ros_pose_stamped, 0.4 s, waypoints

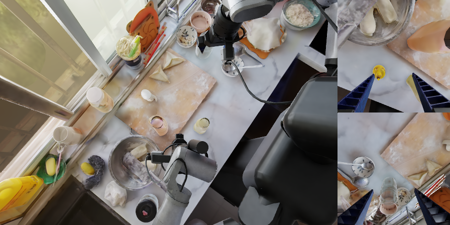R 395 -227 267, -3 6 -100, 71 70 2, 88. L 286 188 160, 24 -2 -97, 58 -80 16, 83. Camera 296 225 1039, 12 -17 -98, -81 -58 0
right_pose: {position: {x: 0.3955, y: -0.2268, z: 0.2668}, orientation: {x: -0.386, y: -0.922, z: -0.023, w: 0.026}}
right_gripper: {position: 0.0882}
left_pose: {position: {x: 0.2860, y: 0.1881, z: 0.1601}, orientation: {x: 0.941, y: 0.316, z: 0.111, w: 0.048}}
left_gripper: {position: 0.0835}

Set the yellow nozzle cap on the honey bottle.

right_pose: {position: {x: 0.3955, y: -0.2270, z: 0.2668}, orientation: {x: -0.387, y: -0.922, z: -0.022, w: 0.026}}
right_gripper: {position: 0.0885}
left_pose: {position: {x: 0.2180, y: 0.1857, z: 0.0845}, orientation: {x: 0.999, y: 0.045, z: 0.015, w: 0.005}}
left_gripper: {position: 0.0825}
